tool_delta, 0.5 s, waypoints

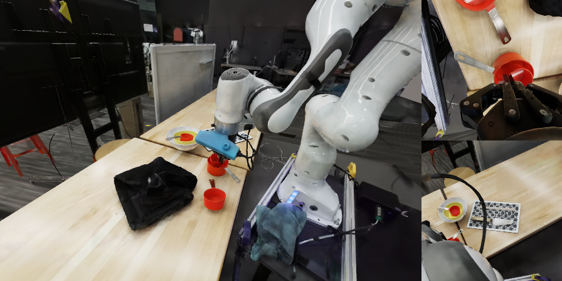R 77 407 521, 3 98 21, -85 -8 51, 4. Camera 474, 4 52 85, 100 -8 0

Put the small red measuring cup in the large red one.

R505500520499500500497
